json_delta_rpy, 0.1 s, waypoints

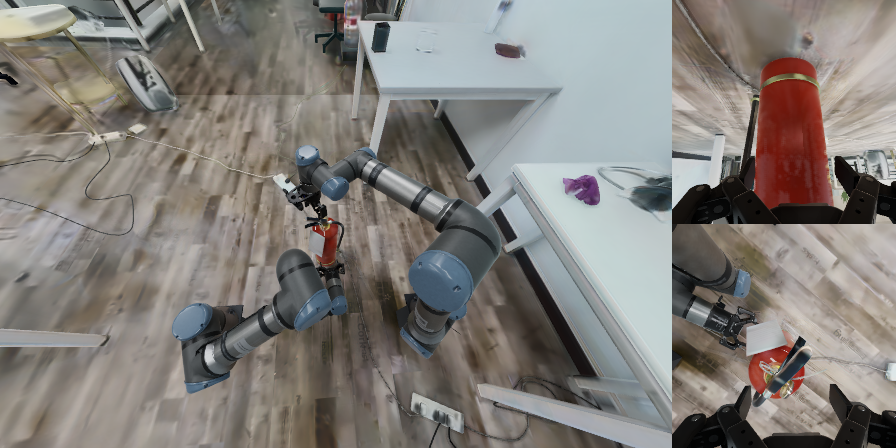R 399 36 546, -1 0 -100, 78 62 -1, 88. L 301 -25 194, 86 10 -50, -11 99 1, 88. Camera -108 -2 1287, 51 -6 -86, -7 -100 3

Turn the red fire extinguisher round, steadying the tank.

{"right": {"position": {"x": 1.9, "y": -0.2, "z": 5.9}, "rotation": {"roll": 0.1, "pitch": -0.1, "yaw": -0.3}}, "left": {"position": {"x": -4.4, "y": 0.6, "z": 0.3}, "rotation": {"roll": -0.3, "pitch": 0.3, "yaw": -0.4}}}
